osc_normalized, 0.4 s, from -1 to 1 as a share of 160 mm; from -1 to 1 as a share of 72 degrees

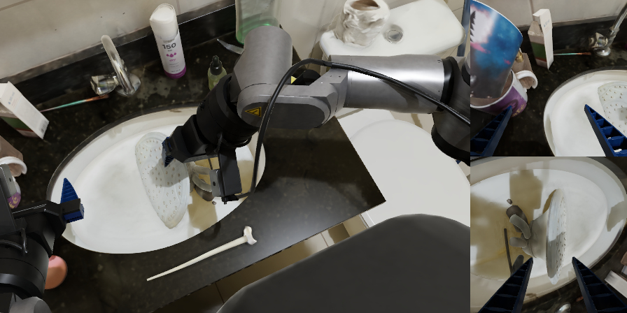R 426 -8 31, 13 46 -88, 2 89 46, 56. L 442 232 95, 81 -9 -58, -13 -99 -3, 101. Camera 136 19 739, 33 -15 -93, -41 -91 0

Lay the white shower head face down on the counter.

[0.022, 0.081, -0.159, 0.000, 0.000, 0.000, -0.12, 0.000, 0.000, 0.000, 0.000, 0.000, 0.000, -1.00]
